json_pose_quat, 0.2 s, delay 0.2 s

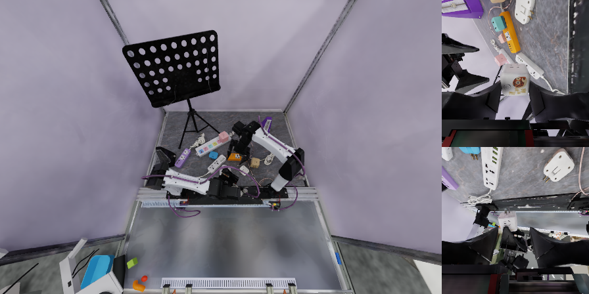R 164 -42 207, -21 30 -93, -34 -91 -22, 78. L 91 14 172, 66 -33 -67, -56 37 -74, 58. Camera -151 35 941, 48 0 -88, 0 -100 -1
{"right": {"position": [0.164, -0.042, 0.207], "rotation": [0.136, -0.970, 0.157, 0.129], "gripper": 0.078}, "left": {"position": [0.091, 0.014, 0.172], "rotation": [0.225, -0.449, 0.797, -0.336], "gripper": 0.058}}

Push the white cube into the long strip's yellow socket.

{"right": {"position": [0.191, -0.079, 0.185], "rotation": [0.072, -0.969, 0.234, 0.042], "gripper": 0.085}, "left": {"position": [0.138, 0.062, 0.172], "rotation": [0.125, -0.587, 0.740, -0.305], "gripper": 0.044}}
